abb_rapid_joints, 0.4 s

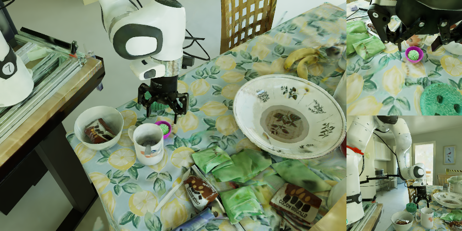R joints 20 25 -3 -136 -29 157 125, 459 127 69, 3 -21 -98, -99 -17 0, 77. Camera 729 -345 749, -28 57 -77, 90 44 0
MoveAbsJ [20.5,24.9,-3.1,-136.4,-29.0,157.3,125.3], vmax, fine, tool0;
g_MoveTo 77.5;

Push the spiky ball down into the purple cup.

MoveAbsJ [20.6,27.5,-4.1,-135.8,-30.1,159.4,126.0], vmax, fine, tool0;
